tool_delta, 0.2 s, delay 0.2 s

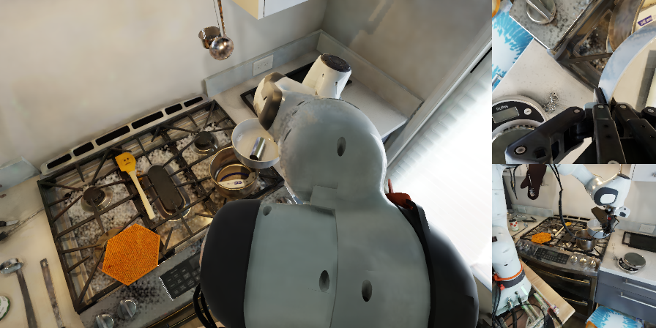R 121 683 488, -19 98 4, -94 -19 27, 4. Camera 903, 0 84 54, 100 0 0

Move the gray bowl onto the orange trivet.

R546549504499502486496
